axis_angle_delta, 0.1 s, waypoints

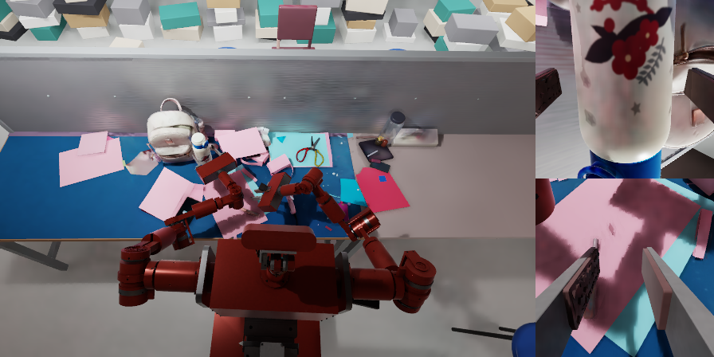R 411 79 112, 24 62 -74, 93 -37 0, 31. L 612 331 126, 77 58 -25, -60 80 1, 93. Camera -156 29 1251, 50 0 -87, 4 -100 2

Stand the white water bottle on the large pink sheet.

right position: 0.5 -0.5 1.5; rotation: 0.87 -0.49 0.01 2.2; gripper: 3.2
left position: 1.2 1.0 -0.6; rotation: 0.10 -0.88 0.46 0.5; gripper: 9.4
